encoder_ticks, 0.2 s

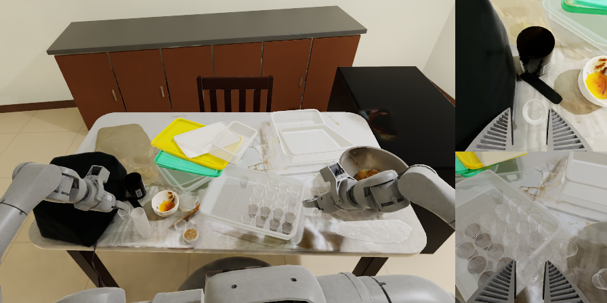R joints -114 -74 32 -134 106 -61 -31, 453 -273 129, 55 21 -81, 35 -94 0, 41. L joints 60 76 21 -103 -84 71 8, 544 404 76, 43 -10 -90, -25 -97 -1, 54. Camera -112 41 914, 73 -5 -68, -9 -100 -3
753,1206,2408,527,3250,1353,1698,41,2728,2912,2283,880,1090,2856,2133,54

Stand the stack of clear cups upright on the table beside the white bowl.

753,1206,2408,527,3250,1353,1698,41,2728,2911,2279,878,1083,2859,2131,53
